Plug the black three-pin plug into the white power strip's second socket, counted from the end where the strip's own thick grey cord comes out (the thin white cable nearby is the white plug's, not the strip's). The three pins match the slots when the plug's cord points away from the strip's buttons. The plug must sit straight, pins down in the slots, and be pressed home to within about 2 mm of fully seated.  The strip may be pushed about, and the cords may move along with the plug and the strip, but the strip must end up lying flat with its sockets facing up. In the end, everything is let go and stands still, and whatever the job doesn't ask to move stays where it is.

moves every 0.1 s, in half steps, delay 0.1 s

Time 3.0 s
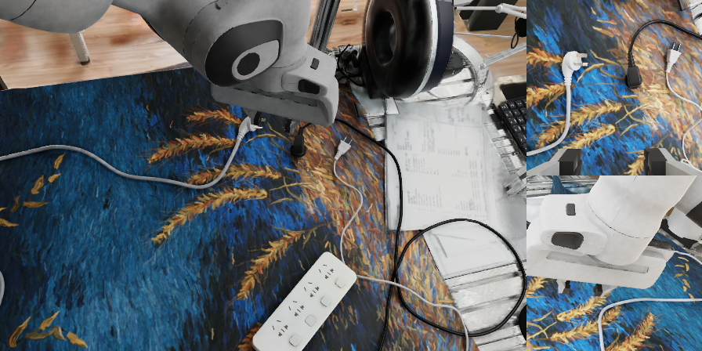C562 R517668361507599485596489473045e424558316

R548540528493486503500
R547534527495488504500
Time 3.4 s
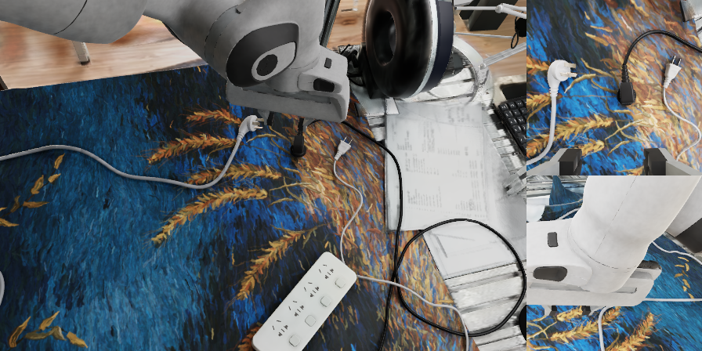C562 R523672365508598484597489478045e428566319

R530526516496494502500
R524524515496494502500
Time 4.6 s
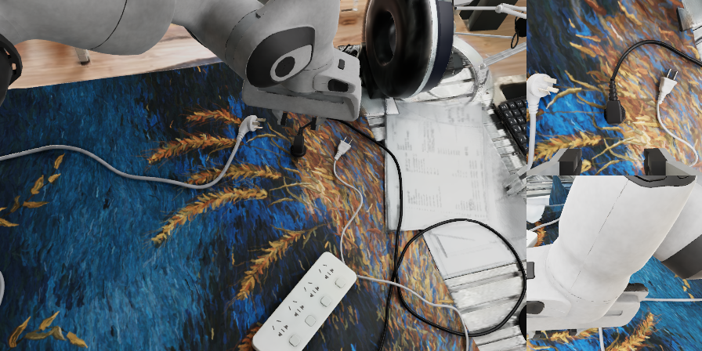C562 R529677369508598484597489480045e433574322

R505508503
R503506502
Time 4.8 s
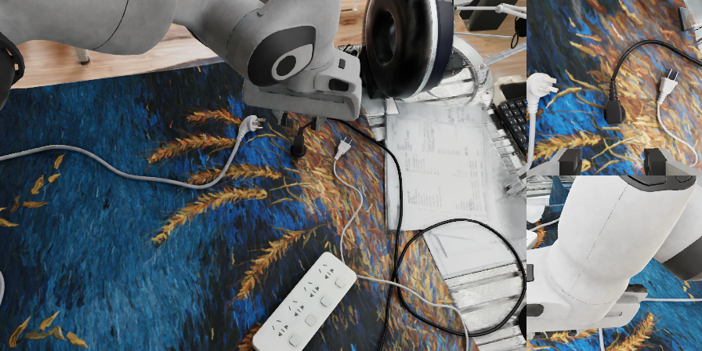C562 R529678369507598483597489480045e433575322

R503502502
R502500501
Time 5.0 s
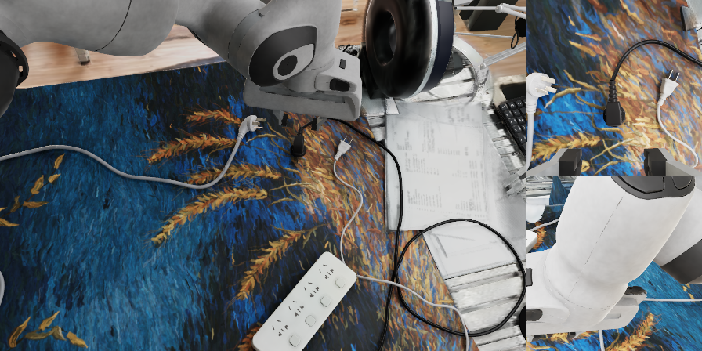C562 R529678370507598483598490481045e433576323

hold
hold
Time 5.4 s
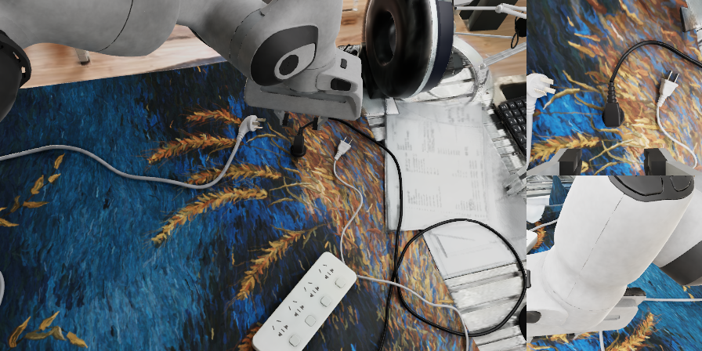C562 R529678370507598483598490481045e433577323

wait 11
R499516502497498501500
R501534506494496498500
R505556508488494497500
R508568510486494496500
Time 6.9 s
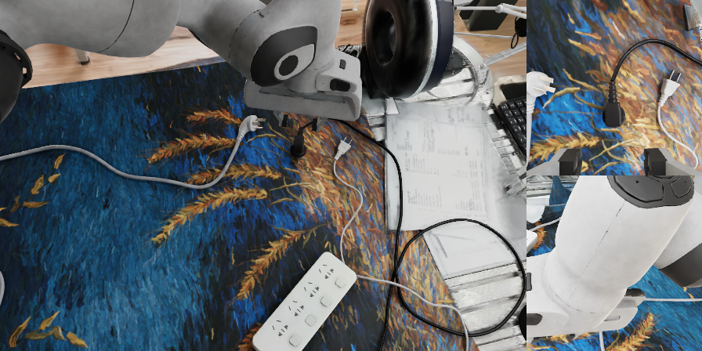C562 R529680369507598481598490483045e434577323

R514568511487494494500
R518560509490498494500
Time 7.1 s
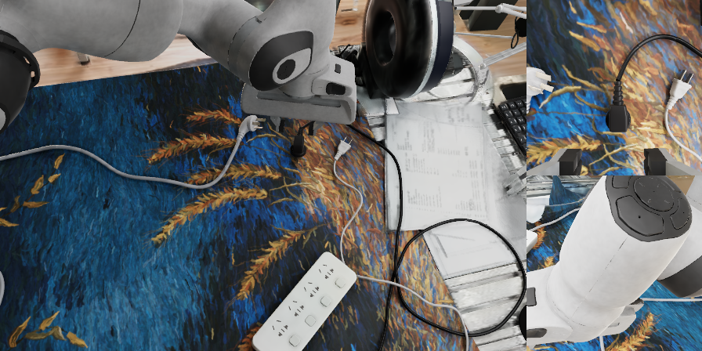C562 R528684370507597478598490486045e434580324

R522548507494500494500
R523538505497502493500
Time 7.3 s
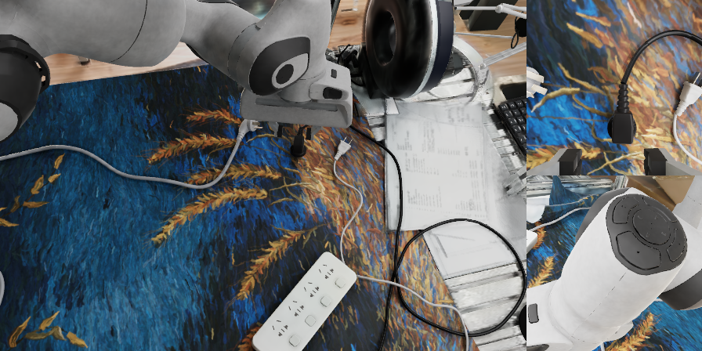C562 R528689370507597476599489488045e435583326

R524530503498504492500
R521526504498504492500
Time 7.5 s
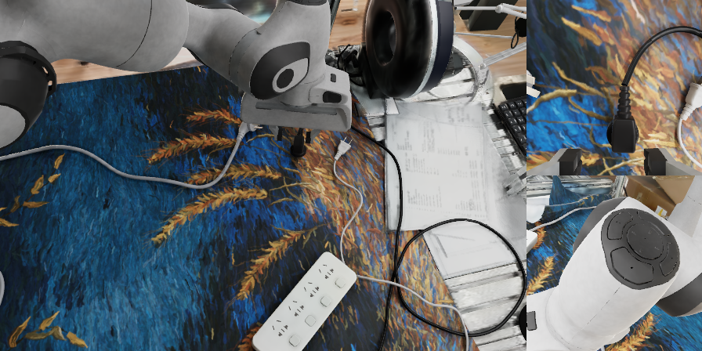C562 R528691369507597476599490488045e435585326

R520526506498504492500
R518526505500502493500
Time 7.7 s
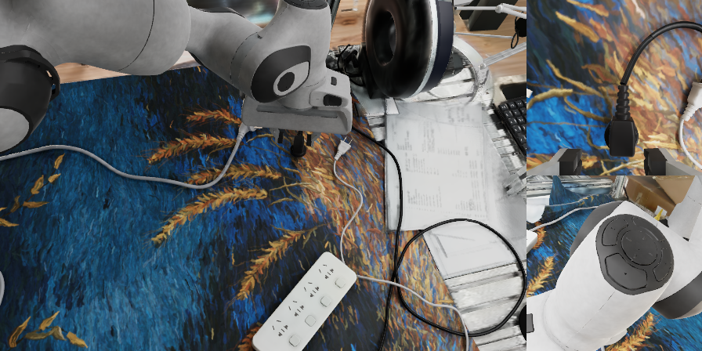C562 R529693369507597475599490488045e436586326

R518526505500502493500
R517522506500502493500
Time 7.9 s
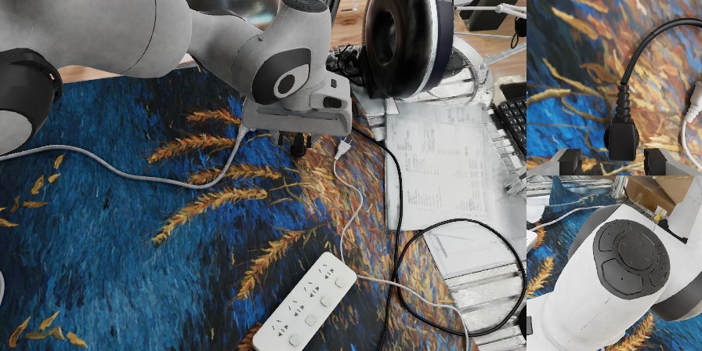C562 R529694369507597475599490488045e436587326

R519518507501502491500
R518512509501502491500
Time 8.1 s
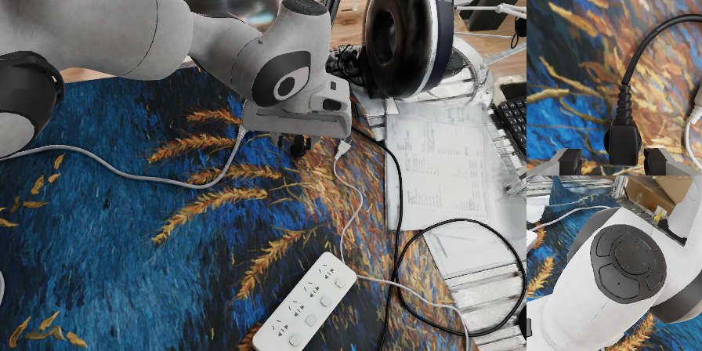C562 R529695368507596475599490488045e436588326

R518510509501502491500
R518508509501502491500
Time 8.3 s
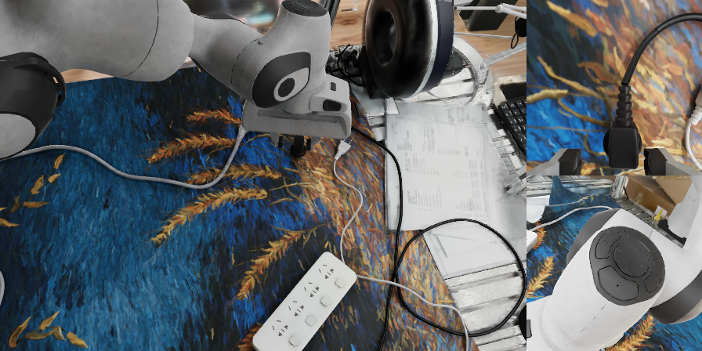C562 R529695368507596475599490488045e436588326

R516508508501502491500
R514508509500504493500
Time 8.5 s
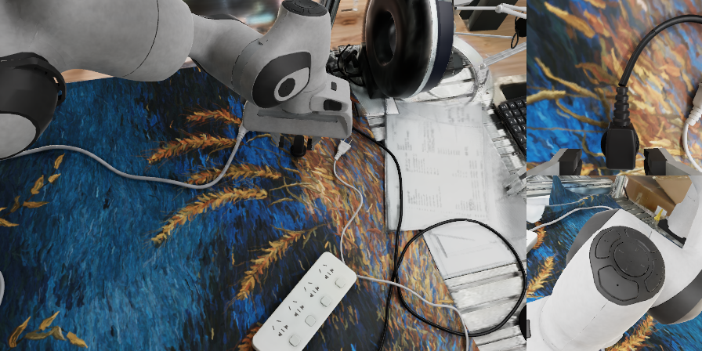C562 R530696369508596475599489488045e436589327

R508508505
R504504505
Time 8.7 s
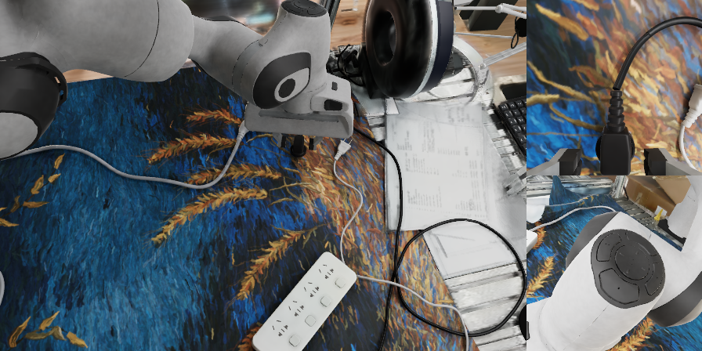C562 R531696369509596475598487487045e436590327

hold
hold
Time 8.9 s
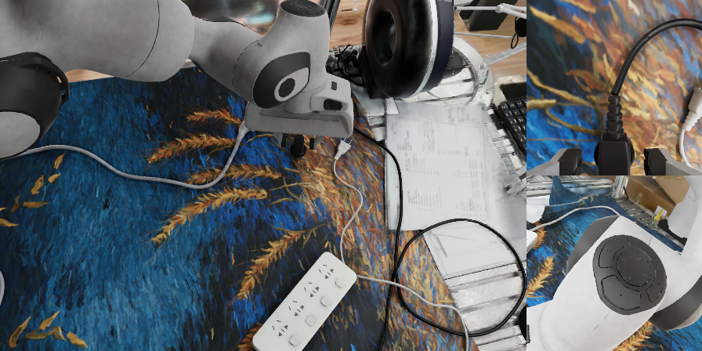C562 R531697370510596475598486487045e436590328

hold
hold
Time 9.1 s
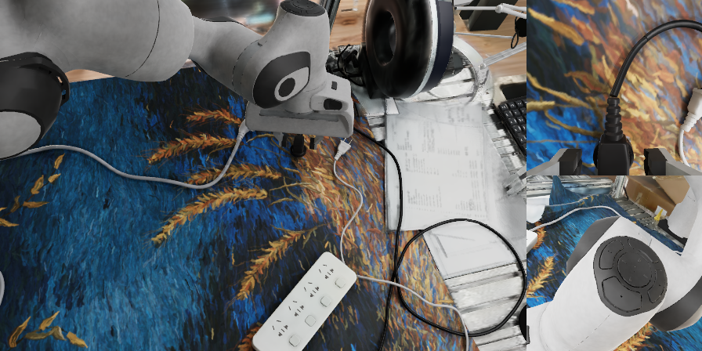C562 R531697370510596475598486486045e436591328

hold
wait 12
R497500498502500501460
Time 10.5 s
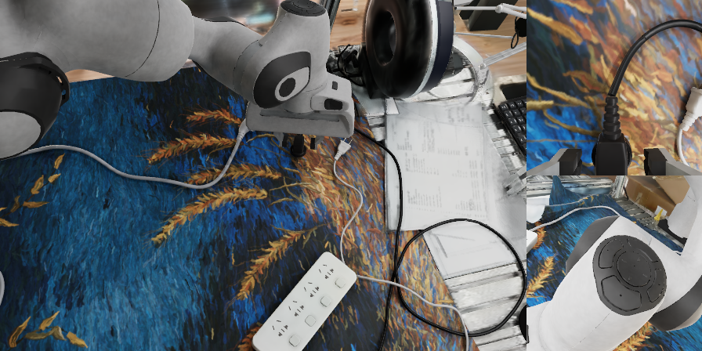C562 R531697370511596475598486486045e436591328

R497500498502500501460
R497500498502500501469
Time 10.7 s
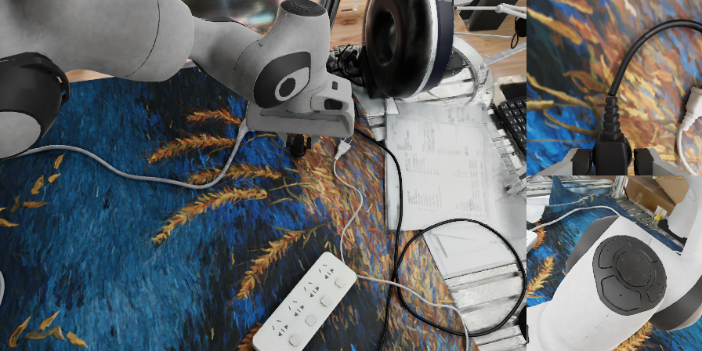C562 R531697370511596475598486486025e436591328

R498500499502500501480
R498500499502498501480
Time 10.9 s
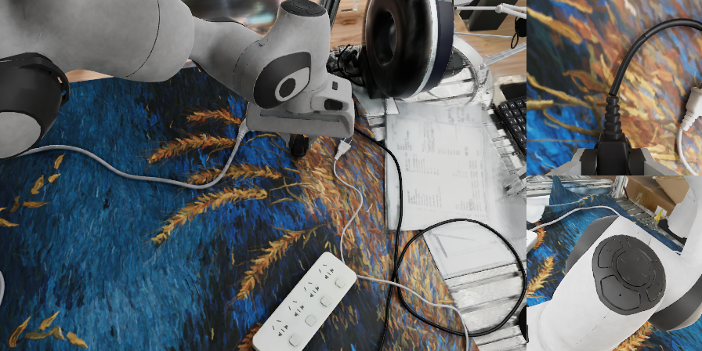C562 R531697370510596475598486486020e436591328

R498500499500498500480
R497476498
R498454496
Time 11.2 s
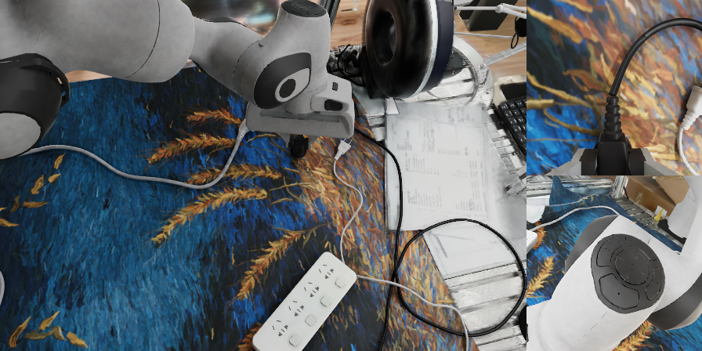C562 R531697369510596475598486486020e436590327

R499414487502492501490
R499382476502486504490
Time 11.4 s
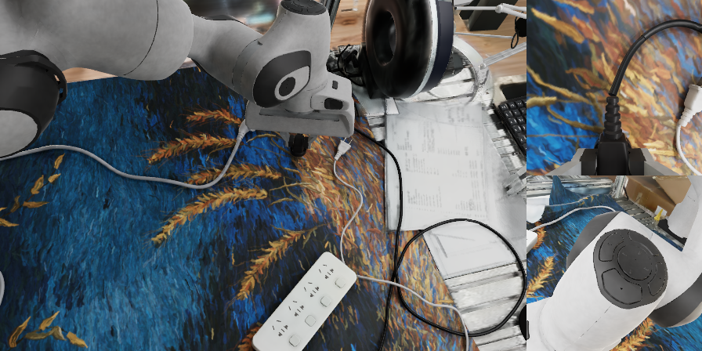C562 R531694369510596475598486486020e436588327

R495362452503472507490
R490356430502460511490
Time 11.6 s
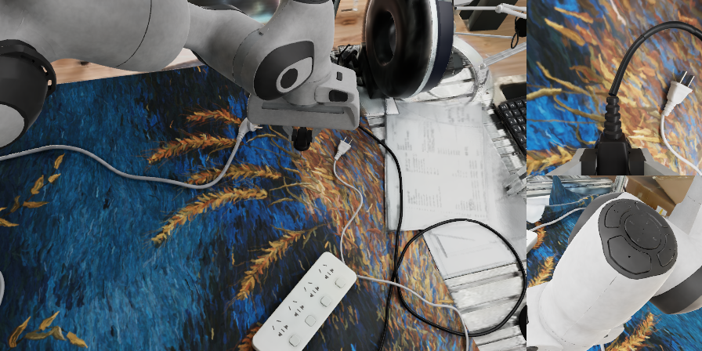C562 R532687368512597477598486489020e435583325

R483366407503452514490
R479378392503448514490
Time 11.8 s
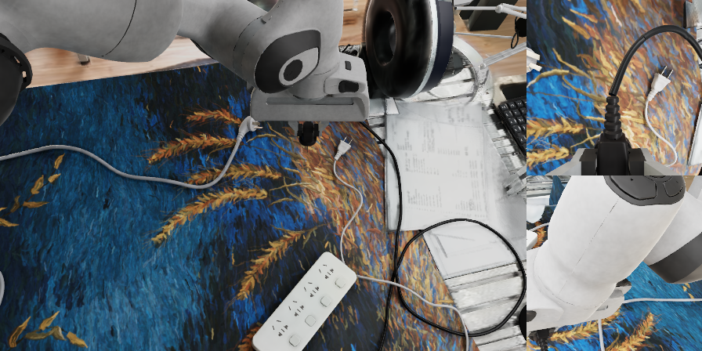C562 R533676364512597479599487498020e433575321

R476406392503450514490
R476430400504456512490
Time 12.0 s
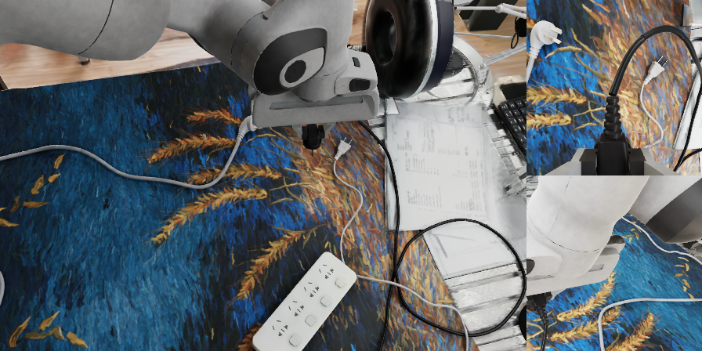C562 R533667356511597481599490510020e431567315

R477448410505458510490
R483468442507470507490
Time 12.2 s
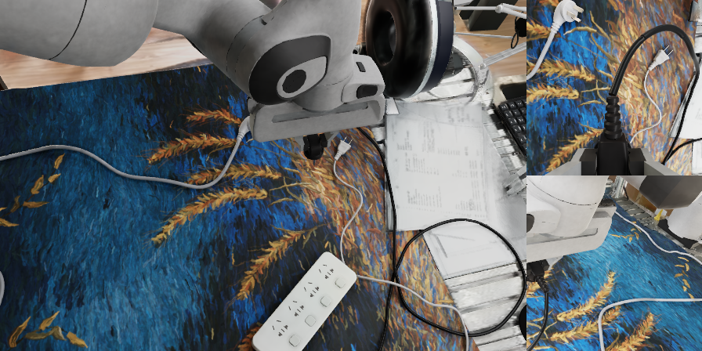C562 R532661347511598482598493521020e429561309

R484476443507472507490
R487478438507470507490
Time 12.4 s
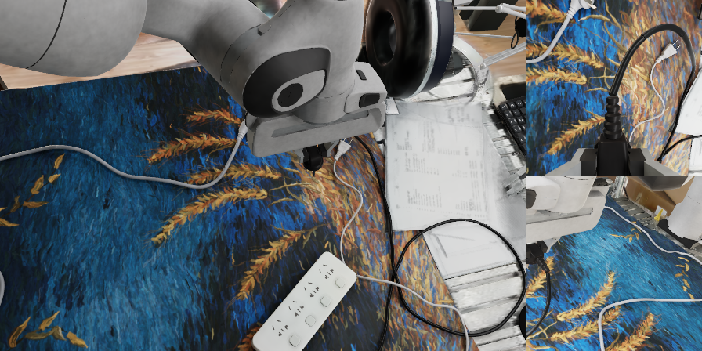C562 R531659341510598483596495528020e427558306

R490476425509466508490
R494480442508474505490
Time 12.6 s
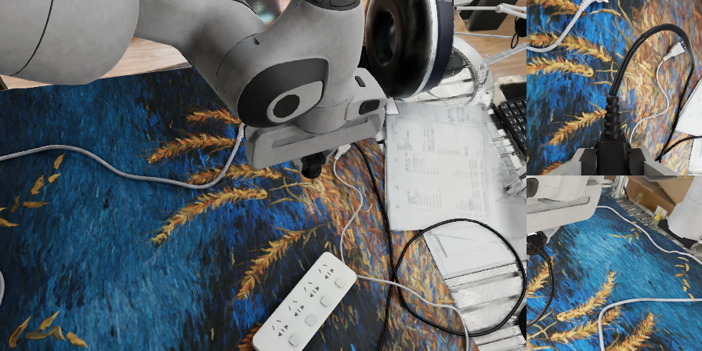C562 R530657337509598484594497535020e426556303

R497484434508474505490
R494490430508472505490
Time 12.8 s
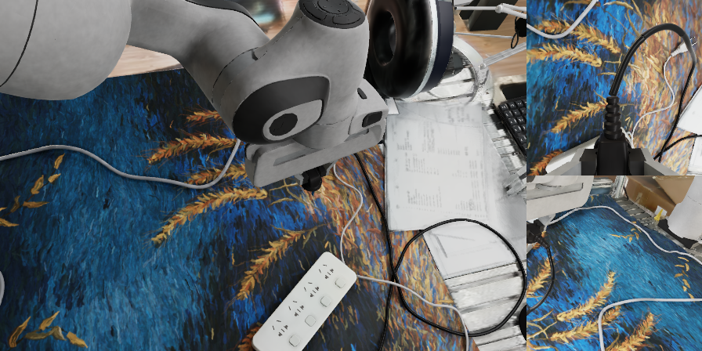C562 R529656331509599486591498541020e424554300

R494494420510468506490
R496496438510476504490
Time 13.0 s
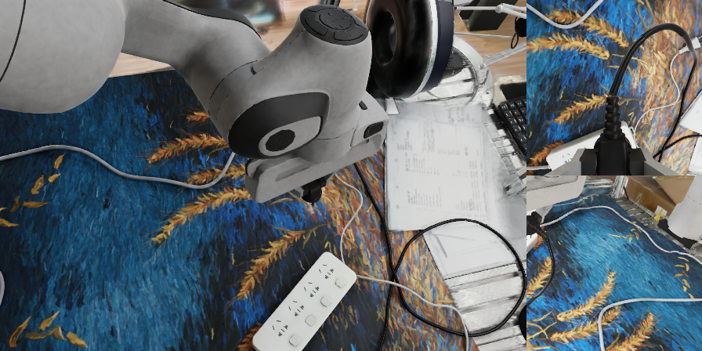C562 R529656325508599487588499547020e424553297

R498504435510474504490
R497510434508472505490
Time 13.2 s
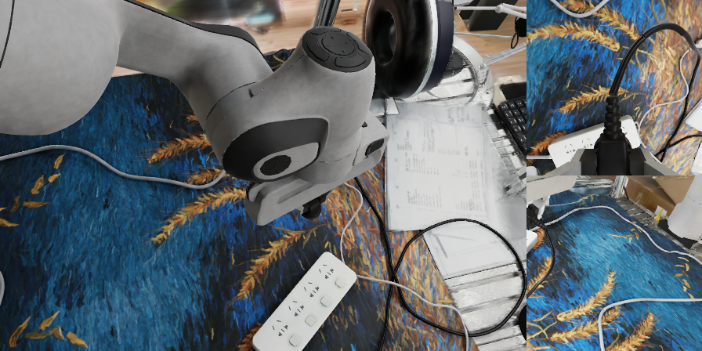C562 R528656319507599489585500552020e423552295

R497518427510466506490
R500514443508474505490
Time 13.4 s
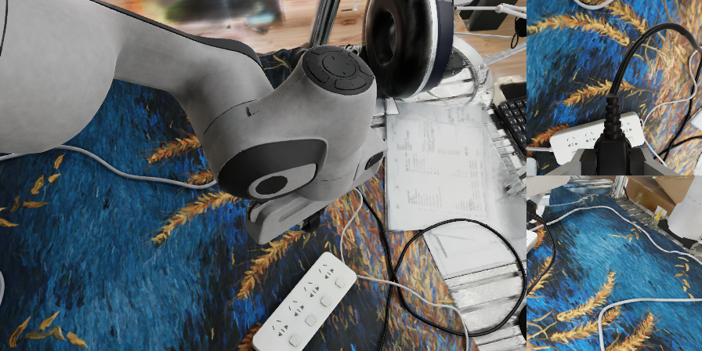C562 R528657314506599490581501558020e422551292

R503524443510476504490
R502536444510474504490
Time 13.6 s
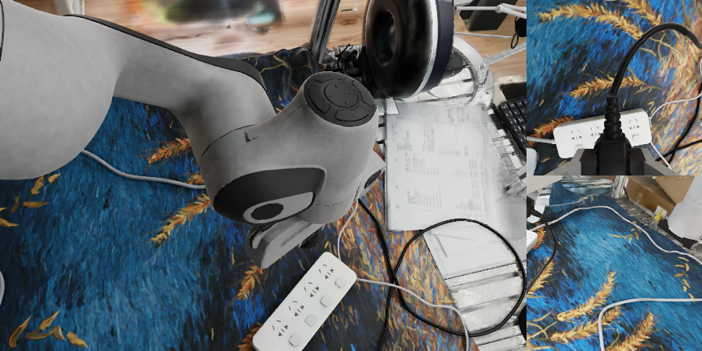C562 R527658308505600491577502563020e422551290

R502550440511470505490
R507542455510476504490
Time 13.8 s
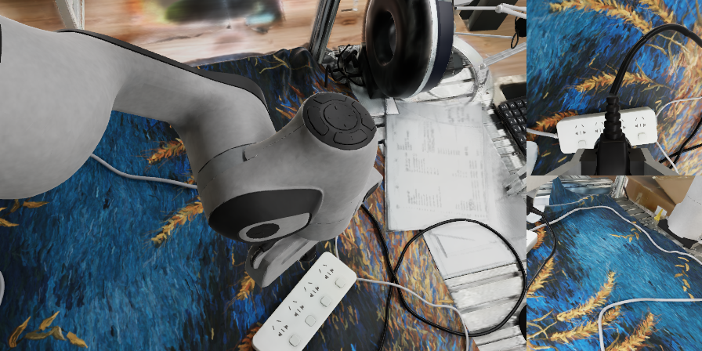C562 R526660304504600492573502568020e423551287

R511556460508484503490
R514568466509488501490
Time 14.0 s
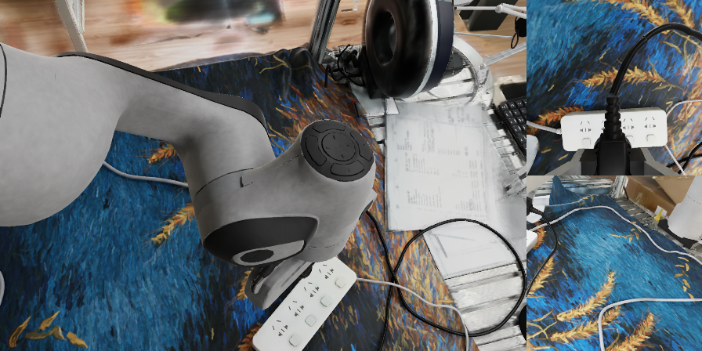C562 R525664299503600494569503572020e423552285

R515576469507490500490
R515564476506492499490
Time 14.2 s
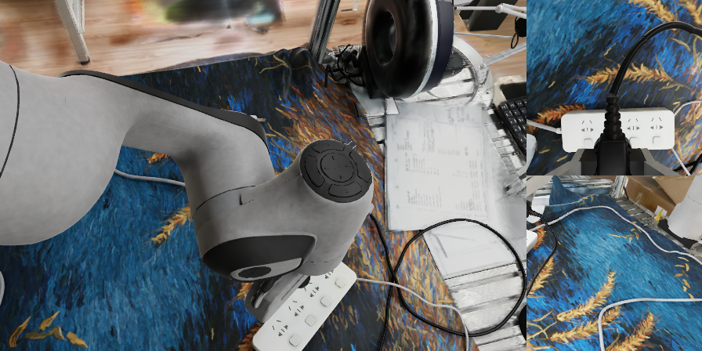C562 R525668297502600495567502574020e425554284

R517560480504494498490
R518554483
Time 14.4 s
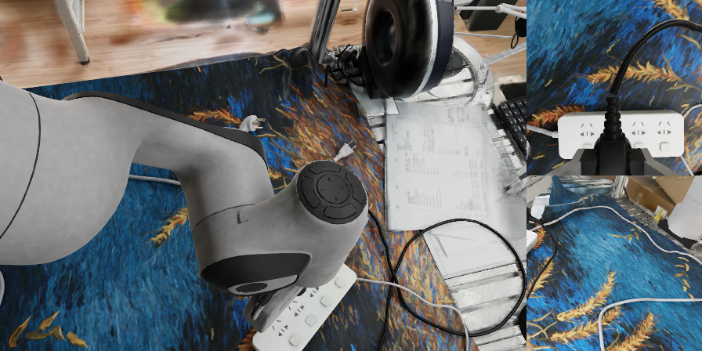C562 R525673295502600496567501575020e426556283

R520550484
R520546484
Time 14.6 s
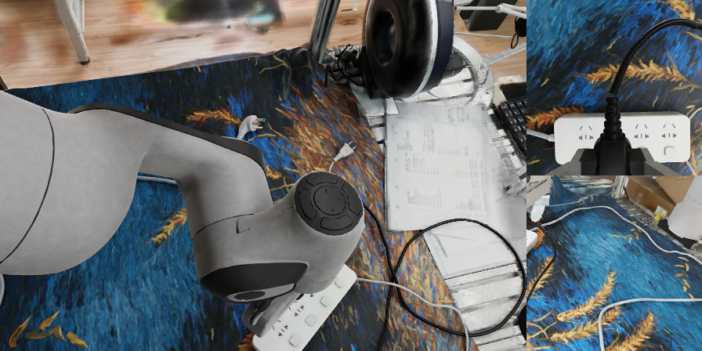C562 R524676295502600497566501575020e428557282

R521540485
R522534488
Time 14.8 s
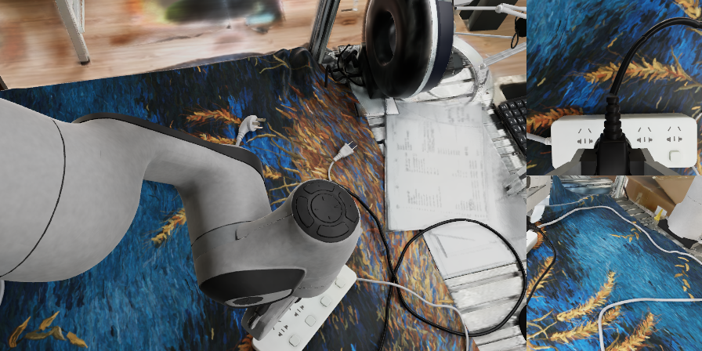C562 R524679294502600497566501575020e429559282

R524532489
R524530489
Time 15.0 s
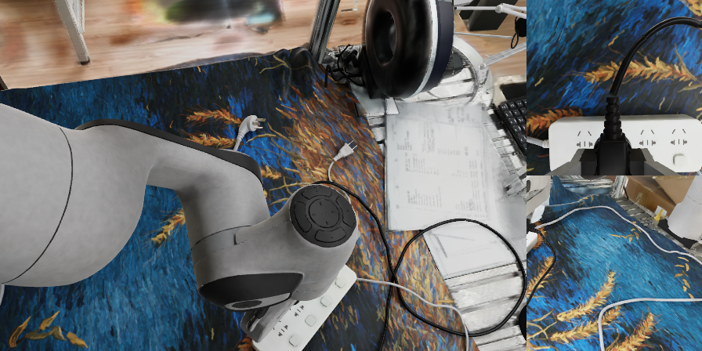C562 R524680294502600497566500575020e429559281

R524530489
R525532490
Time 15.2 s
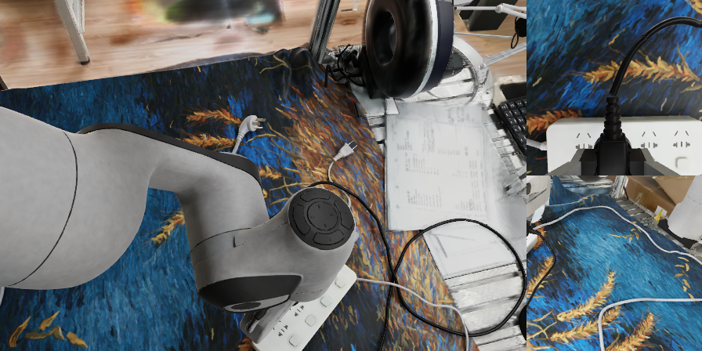C562 R524682294502600498566500575020e430560281

R525526490
R525520490
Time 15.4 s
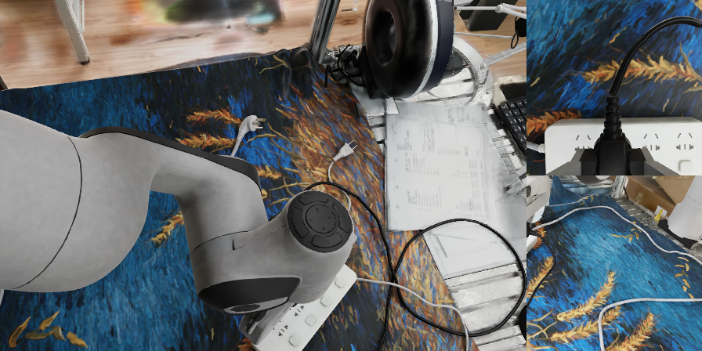C562 R524683294502600498566500575020e430561281

R527514491
R527512491
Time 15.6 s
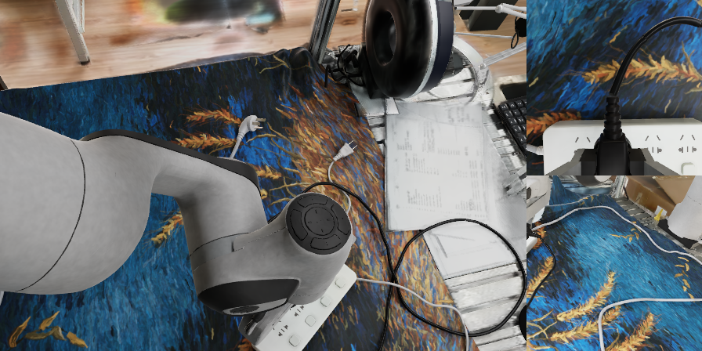C562 R523684294502600498566500575020e431561281

R527512491
R527512491
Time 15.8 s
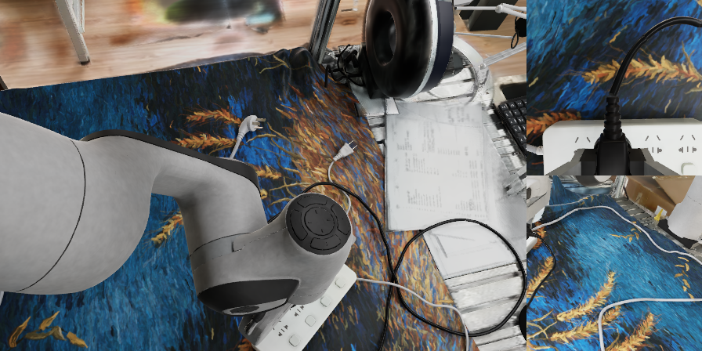C562 R524684294502600498566500575020e431561281

R526512493
R518510497
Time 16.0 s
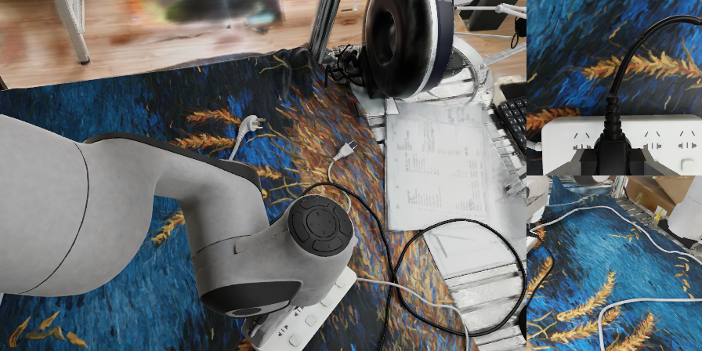C562 R525684293503600497566500575020e431562281

R512506500
R506502502
